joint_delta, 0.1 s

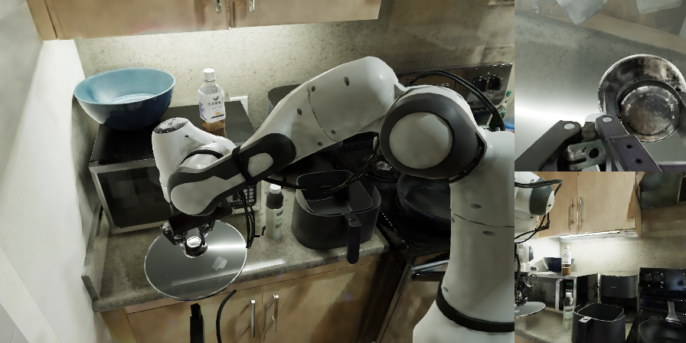R joints 7 24 41 -109 -20 124 43, 435 431 96, 0 -4 -100, -27 96 -3, 40. Camera -192 411 770, 79 -18 -59, -22 -97 0

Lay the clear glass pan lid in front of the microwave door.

R565621455617447507526460
